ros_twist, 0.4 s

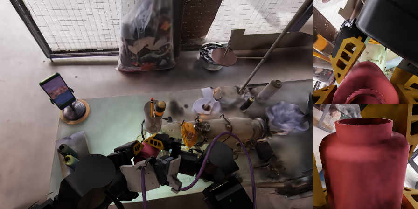R 243 -21 373, 38 92 -8, 76 -26 60, 53. L 220 -15 405, 52 -67 -52, -84 -29 -46, 50. Camera 106 -7 852, 50 -11 -86, -13 -99 5

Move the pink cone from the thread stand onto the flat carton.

right_twist: {linear: {x: 0.000, y: 0.000, z: -0.001}, angular: {x: 0.00, y: 0.00, z: 0.00}}
right_gripper: {position: 0.044}
left_twist: {linear: {x: 0.000, y: 0.000, z: 0.000}, angular: {x: 0.00, y: 0.00, z: 0.00}}
left_gripper: {position: 0.036}
